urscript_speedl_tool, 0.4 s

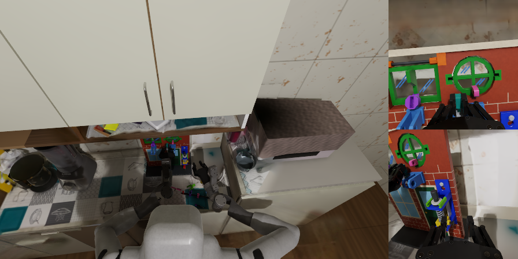R 39 1022 582, -41 4 91, 90 16 40, 34. L -135 943 651, -5 -28 96, 100 1 5, 10. Camera 1231, 2 77 63, 100 -2 0

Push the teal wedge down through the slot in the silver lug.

speedl(in_tool([0.000, 0.000, 0.000, 0.00, 0.00, 0.00]), a=5) # right
rq_move(136) # right
speedl(in_tool([0.006, 0.001, -0.001, -0.01, 0.02, -0.01]), a=5) # left
rq_move(166) # left
